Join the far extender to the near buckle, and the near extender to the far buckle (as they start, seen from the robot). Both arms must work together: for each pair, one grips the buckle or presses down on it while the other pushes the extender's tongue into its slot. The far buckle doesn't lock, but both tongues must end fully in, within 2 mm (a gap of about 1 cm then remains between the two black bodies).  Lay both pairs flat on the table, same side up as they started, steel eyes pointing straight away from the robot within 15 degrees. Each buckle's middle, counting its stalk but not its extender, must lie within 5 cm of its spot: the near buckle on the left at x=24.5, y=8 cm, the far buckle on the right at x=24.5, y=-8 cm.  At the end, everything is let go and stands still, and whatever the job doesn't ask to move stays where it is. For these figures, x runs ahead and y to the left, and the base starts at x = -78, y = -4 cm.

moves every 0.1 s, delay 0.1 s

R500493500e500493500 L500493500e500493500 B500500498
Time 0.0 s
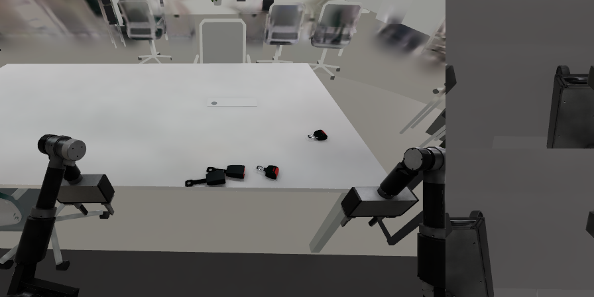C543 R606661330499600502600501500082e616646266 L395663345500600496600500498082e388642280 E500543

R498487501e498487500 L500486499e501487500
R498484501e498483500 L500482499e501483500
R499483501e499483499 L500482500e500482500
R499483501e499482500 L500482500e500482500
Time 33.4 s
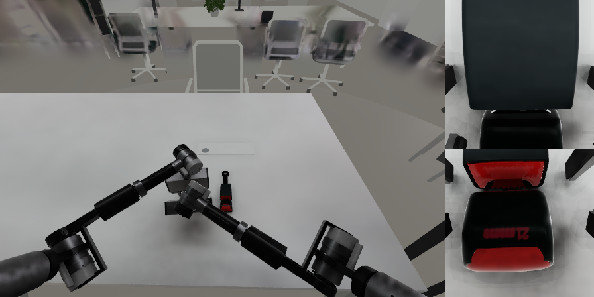C543 R469689370494580560599499511082e555632287 L467692379499599515599499513082e407627303 E500543

R501492493 L500492500
R501484490 L501483500
R502470492 L498470500
R505459495 L495458500
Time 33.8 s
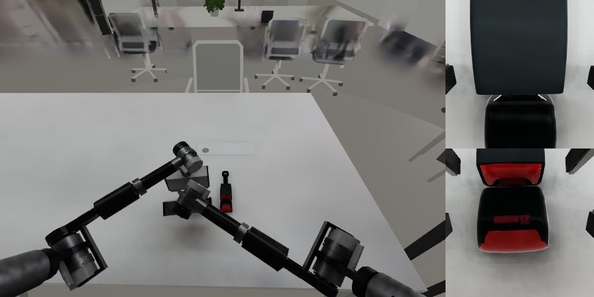C543 R470681366494580559599498512082e557632288 L467685378498599514599500512082e406625304 E500543

R516456497 L485454500
R526455498e524498518 L474455499
R534468498e531501517 L466468498
R537478499 L463479497
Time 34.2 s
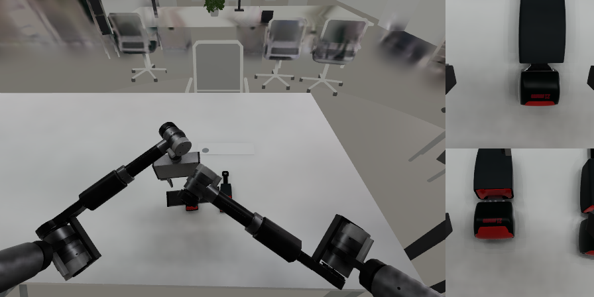C543 R480663364494580560599499512082e564633292 L457666377499599515599499512082e400623306 E500543

R529489498 L471489497
R521498499 L479497499
R511500499 L489499499
R503500500 L497500499
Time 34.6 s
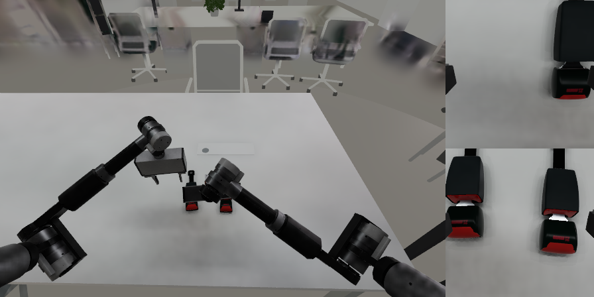C543 R490661364494580560599499511082e572635294 L447664376498599515599500513082e393623305 E500543

Re504496506
Re504496506
hold
hold
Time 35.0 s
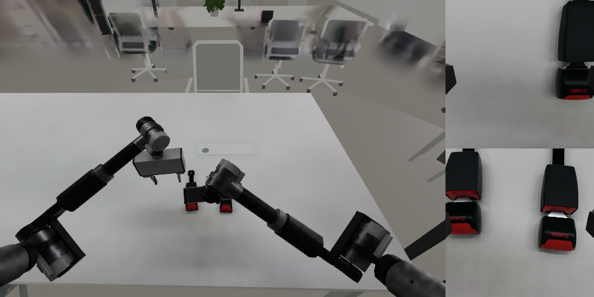C543 R489661364494580560599499512082e573634295 L447664376498599515599500513082e392623305 E500543

hold
hold
hold
hold
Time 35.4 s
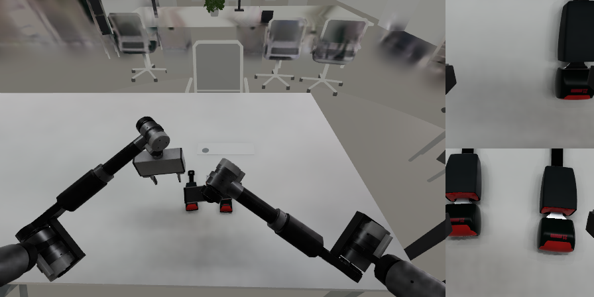C543 R489661363494580560599499512082e573634295 L447664376498599515599500513082e392623305 E500543

hold
hold
hold
hold
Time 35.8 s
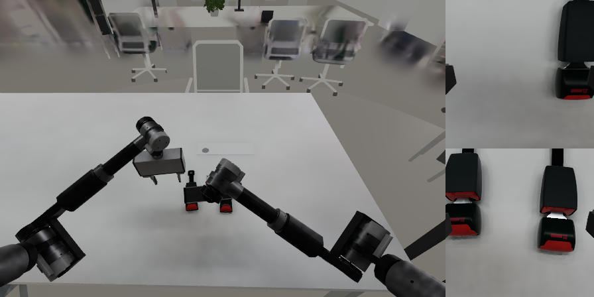C543 R489661363494580560599499512082e573634295 L447664376498599515599500513082e392623305 E500543

hold
hold
hold
hold
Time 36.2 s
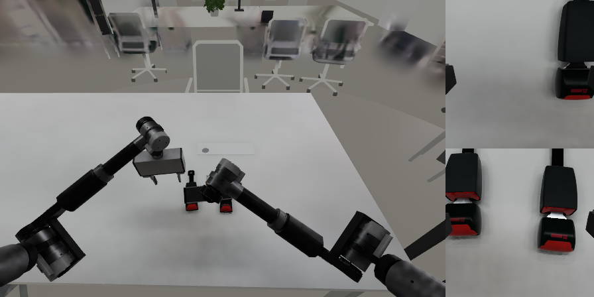C543 R489661363494580560599499512082e573634295 L447664376498599515599500513082e392623305 E500543

done
